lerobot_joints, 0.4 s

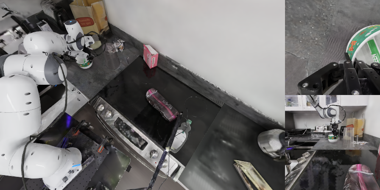R joints 25 52 8 -78 -8 130 19, 628 383 61, -1 0 -100, -27 96 0, 6. Camera 209 -370 914, 39 23 -89, 51 -86 0
{"j1.pos": 25.0, "j2.pos": 52.0, "j3.pos": 8.2, "j4.pos": -77.6, "j5.pos": -8.2, "j6.pos": 129.7, "j7.pos": 18.6, "grip.pos": 7}

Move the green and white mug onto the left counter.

{"j1.pos": 25.5, "j2.pos": 52.7, "j3.pos": 7.6, "j4.pos": -76.9, "j5.pos": -8.5, "j6.pos": 130.0, "j7.pos": 19.1, "grip.pos": 0}
